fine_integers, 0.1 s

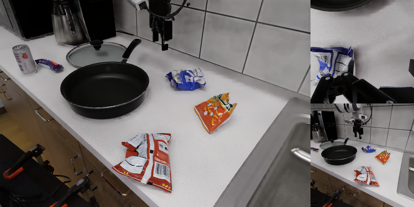R 688 -21 121, 0 -2 -100, 57 82 -2, 85. Camera 57 -428 427, 66 45 -60, 56 -83 1
68838,-2143,12100,9403,29897,-313,8496

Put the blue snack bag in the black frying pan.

68602,-9553,12287,11338,29283,108,8613
